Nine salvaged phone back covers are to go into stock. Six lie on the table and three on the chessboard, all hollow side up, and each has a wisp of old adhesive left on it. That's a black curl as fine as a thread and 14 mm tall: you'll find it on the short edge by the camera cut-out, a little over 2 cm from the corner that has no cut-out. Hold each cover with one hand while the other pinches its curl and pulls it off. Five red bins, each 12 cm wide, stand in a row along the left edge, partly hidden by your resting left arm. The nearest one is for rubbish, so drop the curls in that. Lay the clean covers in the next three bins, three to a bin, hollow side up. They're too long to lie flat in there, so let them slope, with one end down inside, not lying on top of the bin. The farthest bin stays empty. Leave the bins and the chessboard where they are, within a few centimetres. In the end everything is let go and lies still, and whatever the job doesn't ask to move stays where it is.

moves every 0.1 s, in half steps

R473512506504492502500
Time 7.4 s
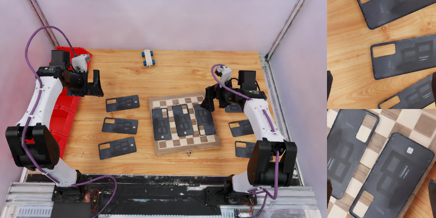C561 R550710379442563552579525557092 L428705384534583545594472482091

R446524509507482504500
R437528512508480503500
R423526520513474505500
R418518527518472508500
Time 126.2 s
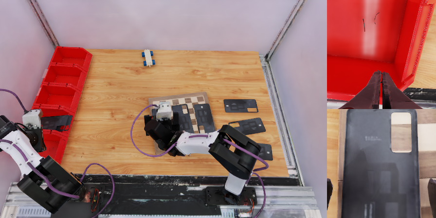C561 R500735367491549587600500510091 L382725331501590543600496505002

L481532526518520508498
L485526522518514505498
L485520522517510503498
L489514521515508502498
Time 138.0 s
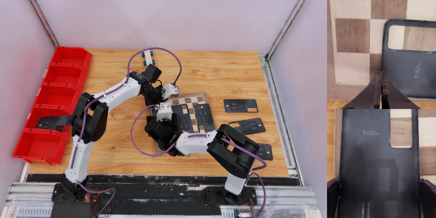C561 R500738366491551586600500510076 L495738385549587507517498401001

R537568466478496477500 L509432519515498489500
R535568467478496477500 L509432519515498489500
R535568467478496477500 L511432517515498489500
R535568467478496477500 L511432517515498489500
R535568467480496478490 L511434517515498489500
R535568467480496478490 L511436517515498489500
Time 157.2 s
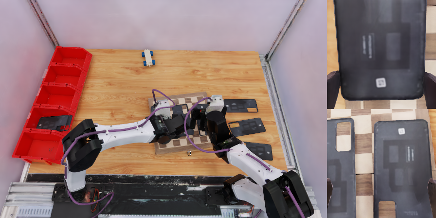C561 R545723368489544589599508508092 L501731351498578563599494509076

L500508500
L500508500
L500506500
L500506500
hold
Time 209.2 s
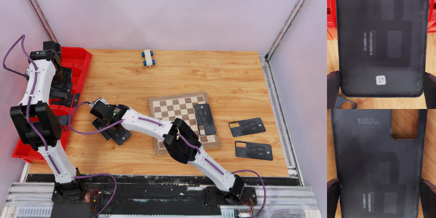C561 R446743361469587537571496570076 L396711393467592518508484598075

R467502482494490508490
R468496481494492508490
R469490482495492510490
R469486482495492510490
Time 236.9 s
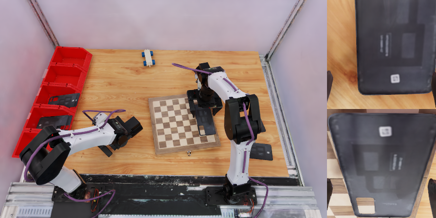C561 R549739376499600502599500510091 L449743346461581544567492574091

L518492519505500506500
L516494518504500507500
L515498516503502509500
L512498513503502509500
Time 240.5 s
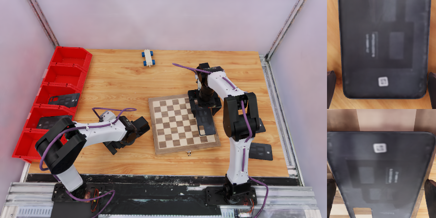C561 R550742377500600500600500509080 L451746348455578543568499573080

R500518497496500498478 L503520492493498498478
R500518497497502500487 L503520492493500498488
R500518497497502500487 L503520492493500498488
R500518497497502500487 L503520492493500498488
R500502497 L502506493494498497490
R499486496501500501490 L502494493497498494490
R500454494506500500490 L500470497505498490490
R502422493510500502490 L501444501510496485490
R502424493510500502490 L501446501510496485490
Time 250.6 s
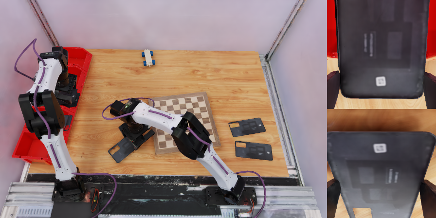C561 R468745344501600501566500425076 L395727395468595504507499600076

L504512496494500500514
L504508496496500498510
L503504494497500500508
L504502493
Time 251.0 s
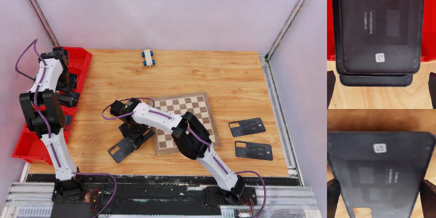C561 R468745344501600501566500425076 L395728396468595503507499600085

L504502493
L504502493
L504502493
L503502492
L503502492
L502502493
L500502492
L500502492
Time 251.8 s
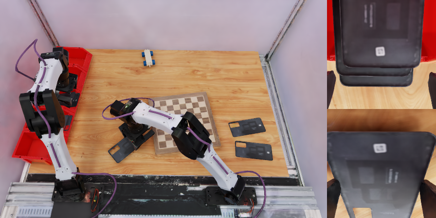C561 R468745344501600501566500425076 L395729395468595503507499600085

L500502492
L500498494
L500496497
L500494500
L500494500
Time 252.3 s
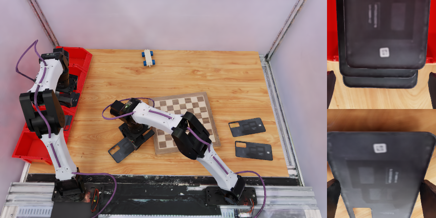C561 R468745344501600501566500425076 L395729395469595502507501600085

L500494500
L499494501
L499494501
L500494503
L500496503
L500496503
L500496503
L500496503
L500496503
L500496503
L500496503
L499496501
L499496501
L499496501
R500506500 L516482499
R500510500499500499490 L531468495
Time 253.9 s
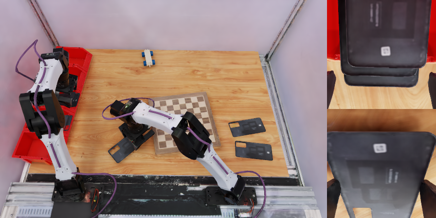C561 R468745344501600501566500425076 L396729394469595502507500600085

R500512500 L548464472501508501500
R501514499 L561462451504514502500
R500510500500500497490 L562470434503518503500
R500506500 L552486424504520504460
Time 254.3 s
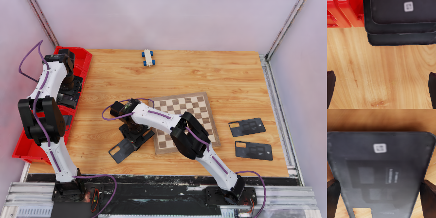C561 R468747344502600501566499425076 L405722386469595505513499599080

R500506500 L542506431507522504460
R500506500499500499490 L538524426504524504460
R500506500 L535526429505526506475
R500506500 L533522433508530506480
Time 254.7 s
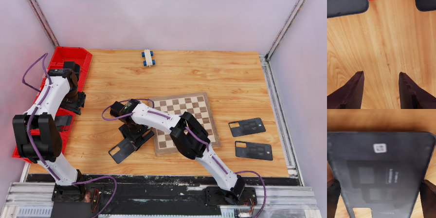C561 R467747344502600500566499425076 L411722372469594511522496598028

R501506501 L533522433508530506491
R501508501500500497504 L533522433508530506500
R504510502 L533522433507530507500
R507510502500500494500 L533526430505530506500
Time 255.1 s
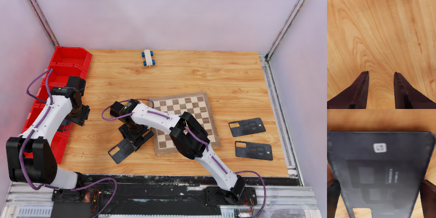C561 R467748344502600500566499425076 L417724359469593520534491594023

R508512500500500494500 L532526429504530507500
R511516500499500493500 L534526428504530507500
R511518500500500492500 L534526428504530507500
R514522500500500492500 L541530429503530509500
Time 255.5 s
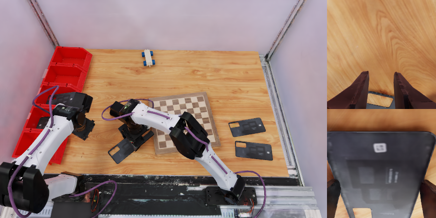C561 R467748344502600500566499425076 L423725346472591529548487587023

R516524499499500490500 L545534434503528509500
R518526499500500489500 L549538435501526510500
R520530498499500487500 L552544438500522508500
R523534498499500487500 L554546441501518510500
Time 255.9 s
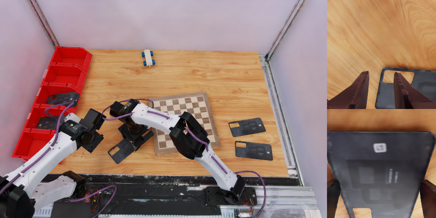C561 R467748344502600500566499425076 L433729336477590538563484576023

R526538498499500484500 L553546448501516510500
R526538498499500484500 L534538463501506510500
R527540497499500484500 L525534474501502510500
R528544498498500483500 L520534481500500511500
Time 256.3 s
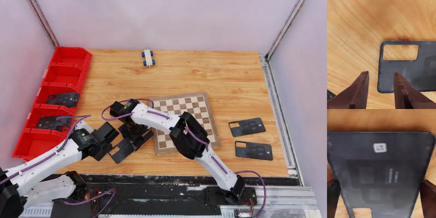C561 R467748344502600500566499425076 L441732331480589542569482570023

R530546497499500482500 L523536478498506513500
R530546497499500482500 L520536481498506513500
R531548495499500482500 L513530488500502511500
R530548497499500482500 L510528493500502508500
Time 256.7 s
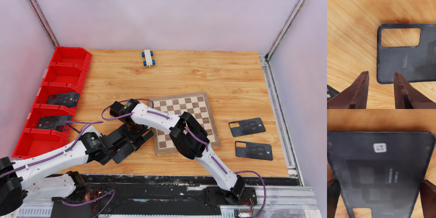C561 R467748344502600500566498425076 L445734328480588543572484567023

R530548497499500482500 L507526493500502508500
R531548495499500482500 L507526493500502508500
R530548497499500482500 L509526492500504511500
R531548495499500482500 L506528492500504511500
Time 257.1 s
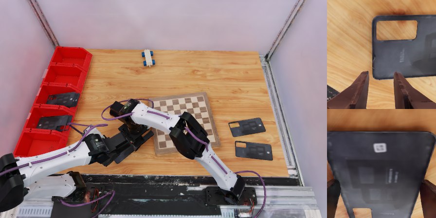C561 R467748344502600500566498425076 L448736327481588544573483566023

R531548495499500482500 L504526493500504511500
R530548497499500482500 L502522496501502510500
R530548497499500482500 L494522497500502511500
R530548497499500482500 L493520498498500510500
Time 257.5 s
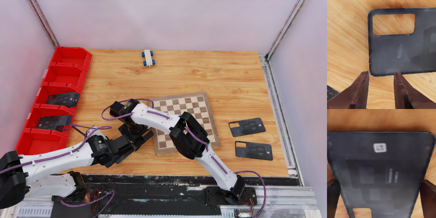C561 R467748344502600500566498425076 L450736326482588545574482565023

R530548497499500482500 L490520498498500510500
R530548497499500482500 L490520498497502511500
R530548497499500482490 L489520497497502511500
R531548495499500482504 L490518498498502510500
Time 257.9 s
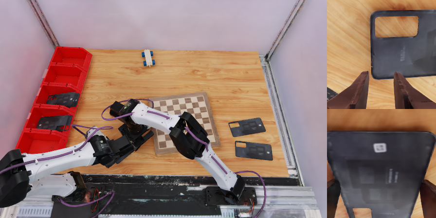C561 R467748344502600500566498425076 L449738326479588544574485566023

R530548497499500482500 L493510498500502506500
R531548495499500482500
R531548495499500482500
R531548495499500482490
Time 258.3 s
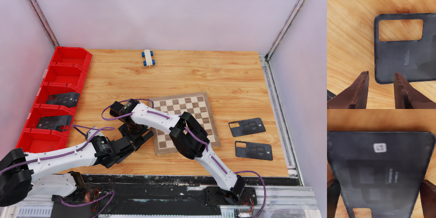C561 R467748344502600500566498425076 L448739326478587544574486565023

R530548497499500482490
R531548495499500482504 L499508499497500506500
R531548495499500482500 L497514497494502511500
R531548495499500482500 L499518496493502512500
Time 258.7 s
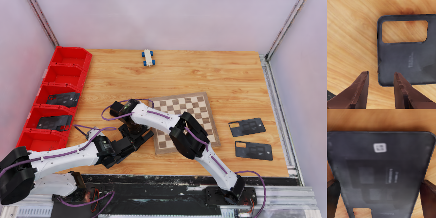C561 R467748344502600500566499425076 L448740325475587542575490565023

R530548497499500482500 L501516499493502512500
R530548497499500482500 L507512502493500510500
R530548497499500482500 L510506505496500507500
R531548495499500482490 L512502507497500503500
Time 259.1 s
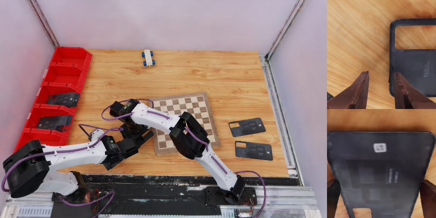C561 R467748344502600500566499425076 L446744324468587539576499565023

R531548495499500482504 L517496509500500500500
R530548497499500482500 L517492509
R531548495499500482500 L515490508
R531548495499500482500 L514490506
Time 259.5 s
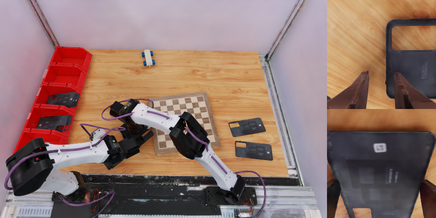C561 R467748344502600500566499425076 L447745325467586539576500565023

R531548495499500482500 L514490506
R531548495499500482490 L512490507
R531548495499500482490 L511492506
R531548495499500482504 L506494503
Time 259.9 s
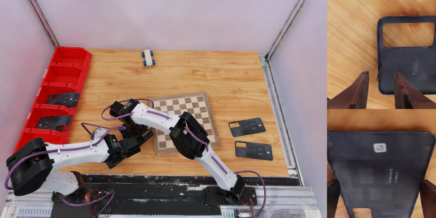C561 R467748344502600500566499425076 L449744326469587539576498565023

R530548497499500482500
R531548495499500482500
R531548495499500482500
R530548497499500482500
R531548495499500482500
R530548497499500482500 L497500497499500501477
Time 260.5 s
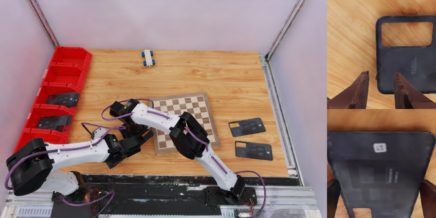C561 R467748344502600500566499425076 L449743326469586539576498565019

R531548495499500482500 L499500499497500500477
R531548495499500482500 L499500499497500500485
R531548495499500482500
R531548495499500482500
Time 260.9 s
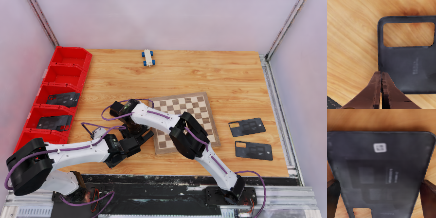C561 R467748344502600500566499425076 L448743326469586539576498565001

R530548497499500482500
R531548495499500482500 L504496504501500499499
R531548495499500482500 L505490509506500497499
R530548497499500482500 L505482511509500495499
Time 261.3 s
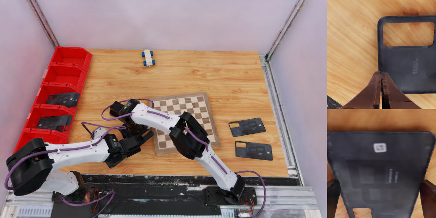C561 R467748344502600500566499425076 L448743326469586539576499564001

R531548495499500482500 L507476516513500491499
R531548495499500482500 L498464510516498482499
R530548497499500482490 L490456501519496471499
R531548495499500482490 L482454495521496467499
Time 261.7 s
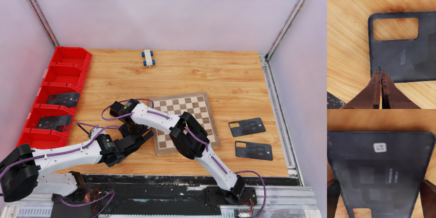C561 R467748344502600500566499425076 L450737327478587545575485564001

R531548495499500482504 L465468486515494472499
R531548495499500482500 L464492485505494487499
R530548497499500482500 L472508488
R530548497499500482500 L485518490496498504499
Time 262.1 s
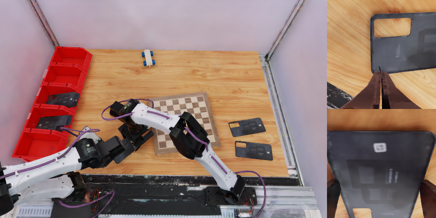C561 R467748344502600500566499425076 L447732326486586550572474565001

R531548495499500482500 L488520490496500504499
R530548497499500482490 L489520491
R531548495499500482504 L492514494
R531548495499500482500 L499506499
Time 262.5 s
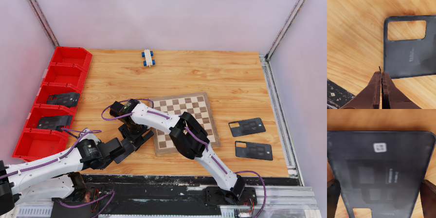C561 R467748344502600500566499425076 L445735324483586547573478565001

R531548495499500482500 L504500502
R530548497499500482500 L506498503
R531548495499500482500 L504498504
R530548497499500482500 L503498503
R531548495499500482500
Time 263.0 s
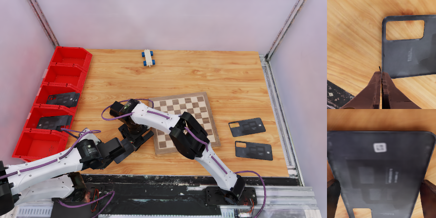C561 R467748344502600500566499425076 L445735325484586548572477565001

R531548495499500482500
R531548495499500482500
R531548495499500482490
R520530498499500487504 L479490504500504503499
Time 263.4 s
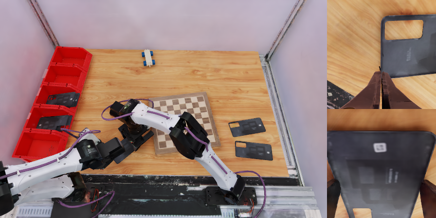C561 R467748344502600500566499425076 L445735325485586548572477565001

R508512500499500496500 L457480507498508504499
R506508500500500497514 L435468512498512507499
R503504500 L418464509495518513499
R500500500500500500496 L412466503491524517499
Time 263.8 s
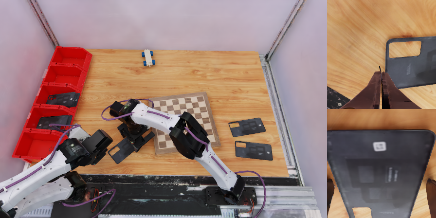C561 R467748344502600500566498425087 L436730329485585550571474565001

R499500501500500500488 L434476496488524517499
R497494503501500501500 L441472498490528515499
R496488501501500504507 L445464502491532514499
R491484503501500504507 L433454510494530511499
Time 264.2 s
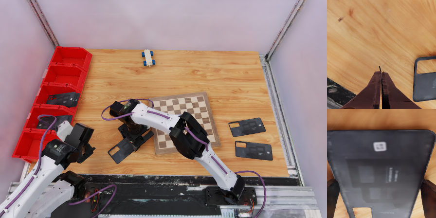C561 R467748344502600500566499425080 L423727329481586547575482564001

R491482503501500507506 L450456511497528508499
R489476502503500509509 L453456514498534507499
R484468504502500511509 L451458518498538507499
R481462504502500511506 L433454525498534507499
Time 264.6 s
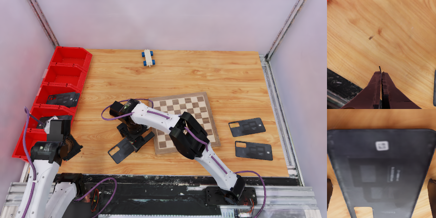C561 R466748344501600500566499425091 L412723329480587545579487560001

R484460504502500511500 L451458527503532506499
R484444504505500514500 L451464535503538506499
R487430504507500516500 L446468539505540506499
R490414504509500519500 L425466546508534509499
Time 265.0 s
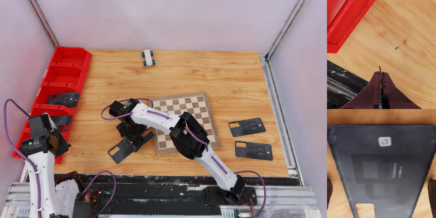C561 R465747344500600500566500425091 L402721329481589541583492555001

R490414504509500519500 L438468545511530509499
R491420503508500517500 L438470547512534510499
R494440500505500511500 L430470549514534512499
R499460499503500509500 L412470549514530512499
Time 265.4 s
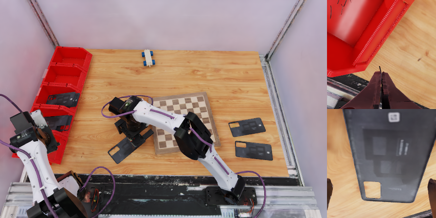C561 R464740345495600503566505425091 L392721331484590540588495547001

R499466499503500506500 L425470548514524512499
R499466499503500506500 L429486550514526512499
R499466499503500506500 L432502547514524512499
R499470499503500506500 L426508547515522513499
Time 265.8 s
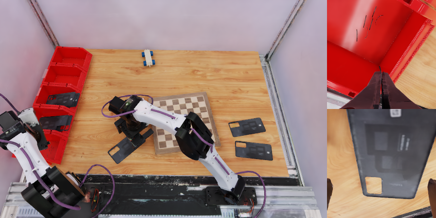C561 R464738345493600503566507425091 L382723333485590540591497541001

R501478499 L431506543514518512499
R503494497 L448510541515516510499
R504508496 L463512537517514509499
R504516496 L472516534515510508499
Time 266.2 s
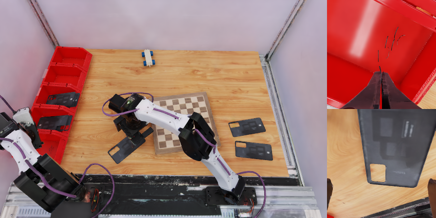C561 R463734345490599505566510425091 L375727335484589543593499536001

R504516496 L482522528513508505499
R504514499 L485520525510506502499
R503512497 L486512524510506502499
R501510499 L488510522510504502499
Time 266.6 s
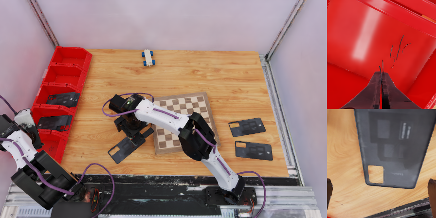C561 R464735345491600504566509425091 L373730336484589543594500535001

R500510500 L491510522510504502499
R500510500 L494514520508504500499
R500508500 L494514520508504500499
R500508500 L494508520508504500527
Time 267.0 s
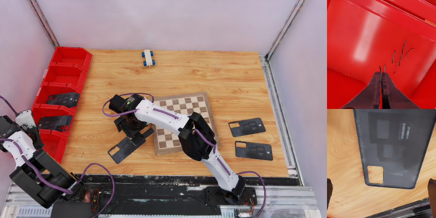C561 R464735345491600504566509425091 L373733336484589543594501534002

R500508500 L495502518510502499527
R500508500 L494498520510502499523
R500508500 L495498518510502499500
R500506500 L498498518507504499500
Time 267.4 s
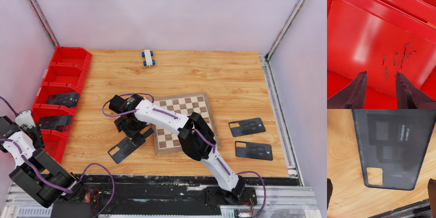C561 R464736345492600504566508425091 L372733337483588544594501534027

L499498517507504499500
L500498514507502499500
L500496511
L500496508
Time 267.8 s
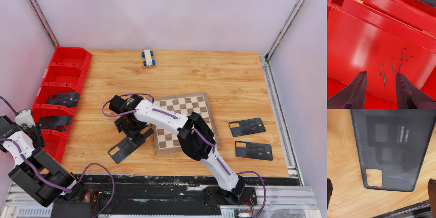C561 R464736345492600504566508425091 L372733338484587547594499533027

hold
hold
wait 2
R521488505500488500500 L504478499
R545476510501474499500 L509456497
